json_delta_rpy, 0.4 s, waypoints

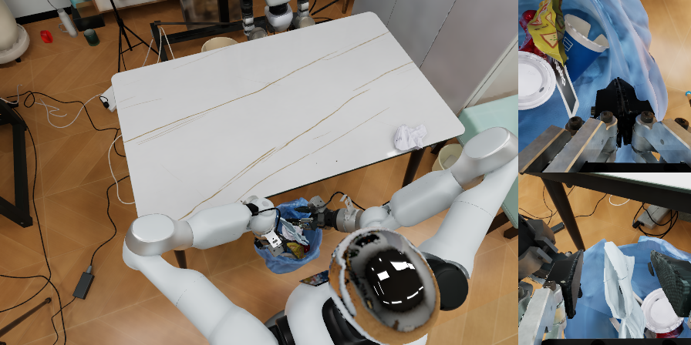R 374 -53 769, 55 60 -58, 55 -78 -29, 58. L 331 41 629, -7 -12 -99, -26 96 -10, 4. Camera -30 214 1936, 45 -16 -88, -34 -94 0

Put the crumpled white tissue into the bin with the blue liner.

{"right": {"position": {"x": 0.3, "y": 0.1, "z": -0.3}, "rotation": {"roll": -0.1, "pitch": 0.1, "yaw": 0.0}, "grip": 0.83}, "left": {"position": {"x": 0.1, "y": 0.0, "z": 0.1}, "rotation": {"roll": -0.1, "pitch": 0.0, "yaw": 0.1}, "grip": 0.00}}
